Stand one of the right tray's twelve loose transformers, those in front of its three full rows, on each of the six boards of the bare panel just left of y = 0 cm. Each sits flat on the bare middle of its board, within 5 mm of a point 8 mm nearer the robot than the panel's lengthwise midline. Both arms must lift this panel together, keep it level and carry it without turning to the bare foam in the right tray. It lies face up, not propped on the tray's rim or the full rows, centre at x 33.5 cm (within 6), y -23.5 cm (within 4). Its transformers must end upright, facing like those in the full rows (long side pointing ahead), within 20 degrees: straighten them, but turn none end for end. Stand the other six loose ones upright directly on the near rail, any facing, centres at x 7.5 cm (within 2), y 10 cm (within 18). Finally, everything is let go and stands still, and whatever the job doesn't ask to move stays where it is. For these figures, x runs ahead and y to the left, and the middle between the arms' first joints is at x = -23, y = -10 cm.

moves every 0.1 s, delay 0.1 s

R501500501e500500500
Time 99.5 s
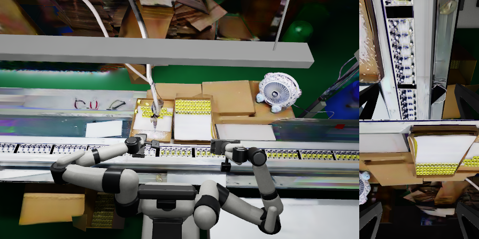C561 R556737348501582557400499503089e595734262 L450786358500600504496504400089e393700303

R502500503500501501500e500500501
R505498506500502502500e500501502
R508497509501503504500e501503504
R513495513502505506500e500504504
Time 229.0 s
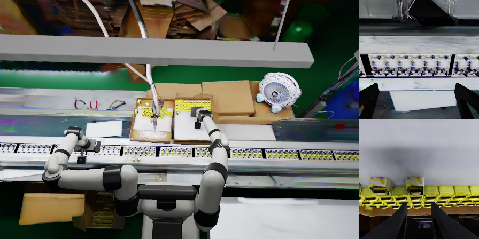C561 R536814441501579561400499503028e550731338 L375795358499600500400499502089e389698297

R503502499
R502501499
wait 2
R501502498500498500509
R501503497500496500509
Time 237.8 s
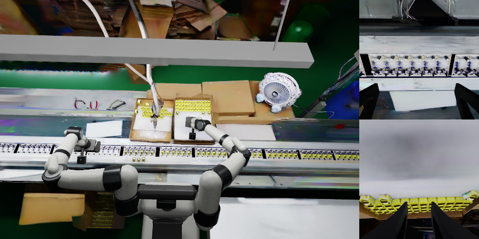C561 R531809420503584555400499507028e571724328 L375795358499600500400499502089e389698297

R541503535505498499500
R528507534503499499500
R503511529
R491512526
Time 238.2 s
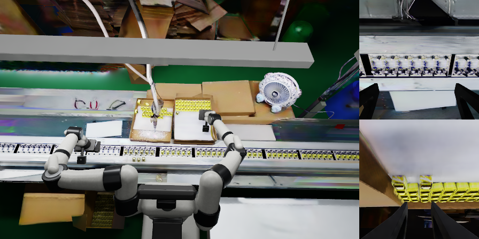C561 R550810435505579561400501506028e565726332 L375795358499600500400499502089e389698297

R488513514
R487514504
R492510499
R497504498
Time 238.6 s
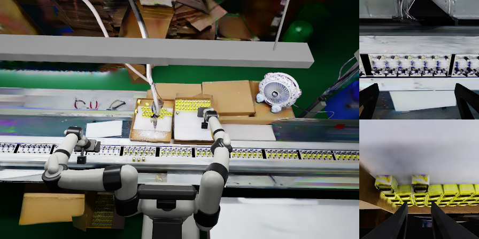C561 R548814441503579562400500505028e552729338 L375795358499600500400499502089e389698297

hold
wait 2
R500501500499502500509
R501502500499504500509
R500505501500504500506
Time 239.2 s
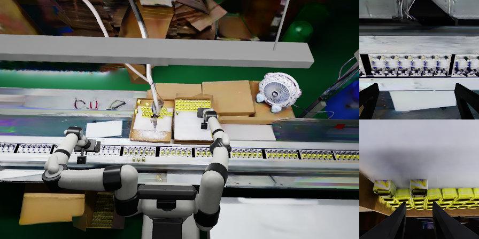C561 R548814441504579561400500506033e551730339 L375795358499600500400499502089e389698297

R499508500501503501500
R499510499
R500510499
R500505501
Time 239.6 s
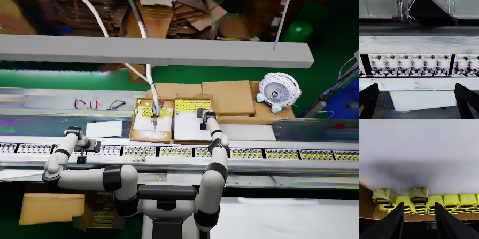C561 R548817440506579561400500510036e550731339 L375795358499600500400499502089e389698297

R497502501
R498500500
hold
hold
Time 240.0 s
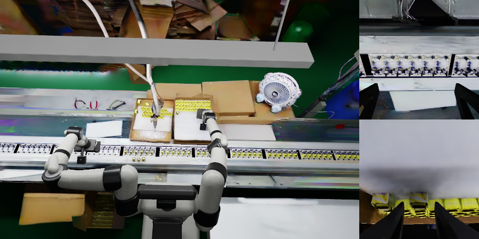C561 R548818440506579561400500509036e549732339 L375795358499600500400499502089e389698297

R501498502
hold
hold
hold
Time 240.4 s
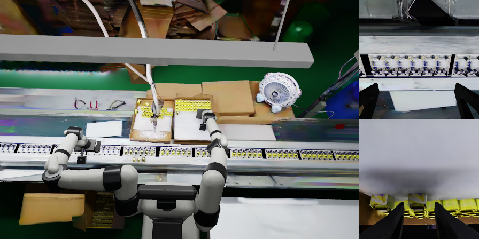C561 R547818440505579561400499510036e549732339 L375795358499600500400499502089e389698297

hold
R501500500501500499474
R501501500501500499474
R502501499500500500485
R501499500500501500493
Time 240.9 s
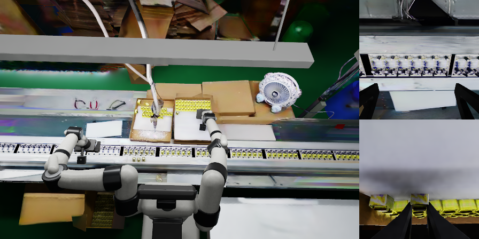C561 R547818440505579562400499509017e549732339 L375795358499600500400499502089e389698297

R500495498500500500493
R500490496500500500493
R501482490
R504476483
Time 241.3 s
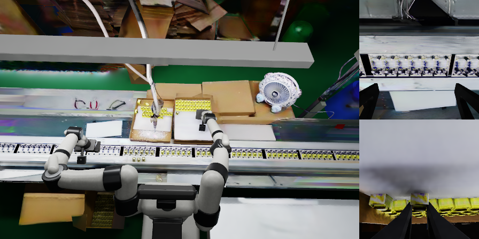C561 R546817438505579561400499509017e554730337 L375795358499600500400499502089e389698297

R497479468
R491484457500500499490e543475476
R471492452499498499490e529480481
R460494455500498499490
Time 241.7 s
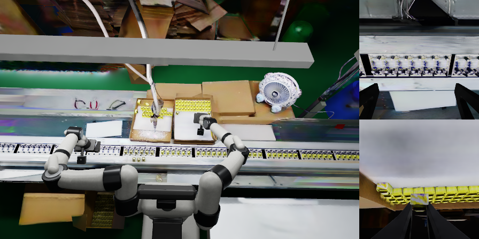C561 R540809425505579562400500508017e570722329 L375795358499600500400499502089e389698297

R450496455500498501490
R448496455500497501490
R451497455
R451497455500498500490
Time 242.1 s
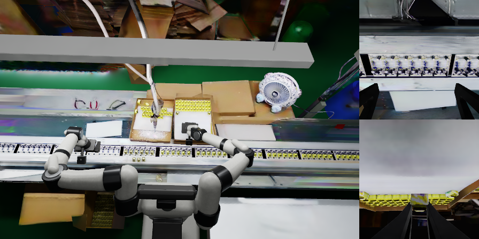C561 R519808407502578562400500504017e574720325 L375795358499600500400499502089e389698297

R454500449
R458504444499498500490
R463512438
R467516437
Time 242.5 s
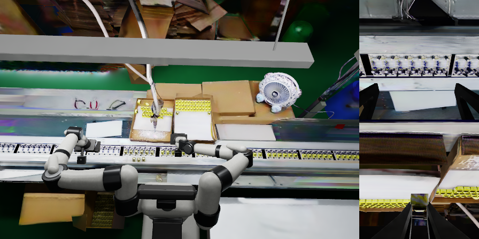C561 R502807387502578563400500502017e573723325 L375795358499600500400499502089e389698297

R469520437
R468521439
R474524451e488535494
R480527461e489534492
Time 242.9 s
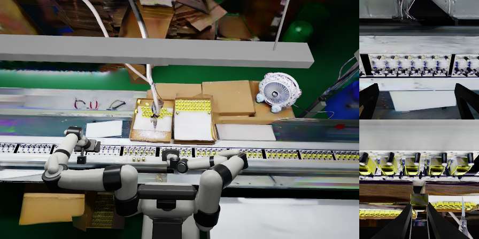C561 R491815364501578562400501502017e570732323 L375795358499600500400499502089e389698297

R490526477
R496525486
R498517494
R497512496
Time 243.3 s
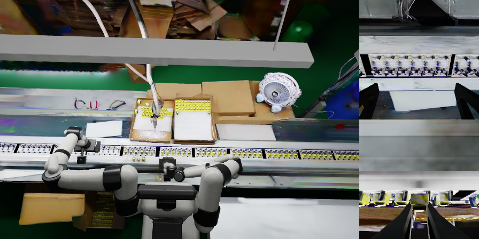C561 R487825357502579562400501502017e567742321 L375795358499600500400499502089e389698297

R496506496
R497502497
R497500498
R497500498
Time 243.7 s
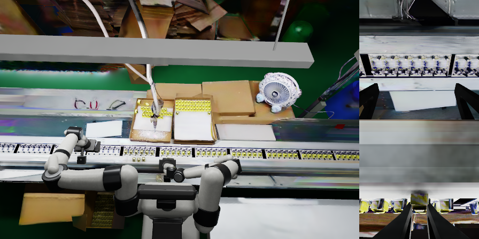C561 R487827356502579562400500502017e566743321 L375795358499600500400499502089e389698297

R497500498
R497501497
R498501498
R499501498
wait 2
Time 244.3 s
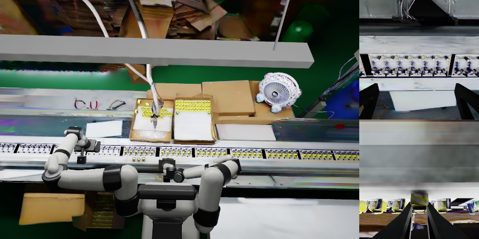C561 R486827356501579562400500502017e566744321 L375795358499600500400499502089e389698297

R500501499500500500514
R500500500500500500512
R500500500500500500510
hold
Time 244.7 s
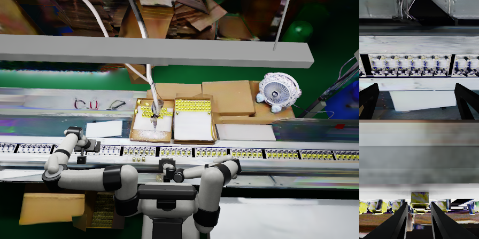C561 R486827356501579562400500502027e566743321 L375795358499600500400499502089e389698297

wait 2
R500495500
R500490500
R502481502
R505476506
R515478522494503499500
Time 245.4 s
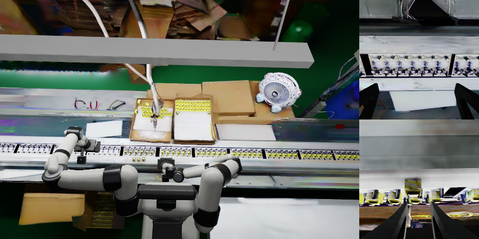C561 R485821356499578562400498501028e567741322 L375795358499600500400499502089e389698297

R522481535489506499500
R528477554489508500500
R529480553487507500500
R530484554488506500500
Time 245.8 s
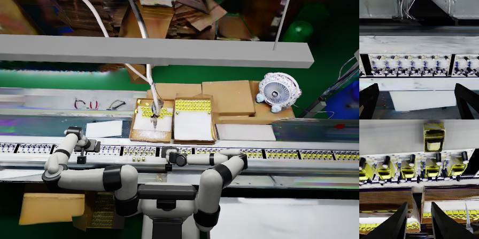C561 R492814370503587549400498509028e571731324 L375795358499600500400499502089e389698297

R533486558491505499500
R537490555497503500500
R539493553502502500500
R544498546505502500500
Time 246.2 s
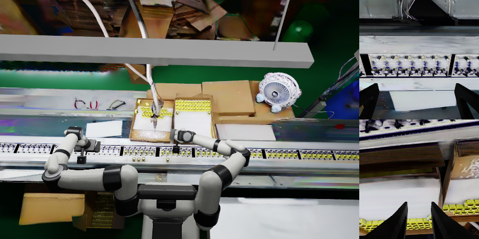C561 R506808394505591542401499514028e571724327 L375795358499600500400499502089e389698297

R552501544507503500500
R556501542508503500500
R557501542508503500500
R555502540508503500500
